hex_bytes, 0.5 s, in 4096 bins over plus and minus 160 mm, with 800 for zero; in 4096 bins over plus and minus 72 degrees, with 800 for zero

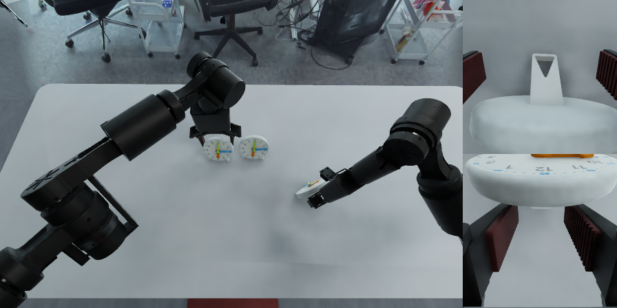R 258 697 215, -5 100 8, 86 0 51, 41. L -37 708 405, 5 99 10, 100 -5 0, 85. Camera 740, 1 89 46, 100 -1 0

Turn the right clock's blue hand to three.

7F68128D47F67F8806FFF85C80E4C48027FD7FE002
